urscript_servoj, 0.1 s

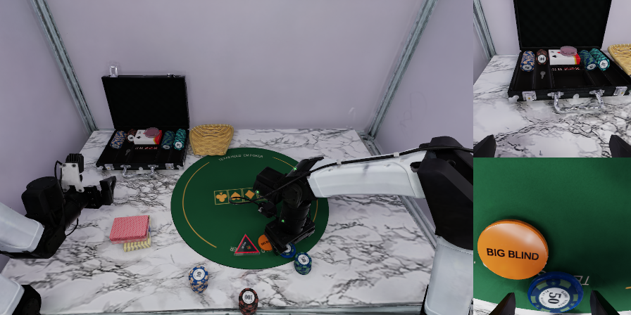R joints 51 108 71 -53 0 17, 212 -138 21, 1 1 -100, 56 -83 -1, 60. L joints 0 89 12 63 4 -1, 365 388 96, 97 -7 -23, -6 -100 3, 95. Camera -160 -6 637, 76 0 -65, 0 -100 1
servoj([0.8899, 1.8881, 1.2407, -0.9195, -0.0064, 0.2930]) # right
rq_move(94) # right
servoj([-0.0056, 1.5542, 0.2153, 1.0937, 0.0719, -0.0193]) # left
rq_move(0) # left

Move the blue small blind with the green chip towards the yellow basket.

servoj([0.8916, 1.8972, 1.2227, -0.9216, -0.0045, 0.2946]) # right
rq_move(91) # right
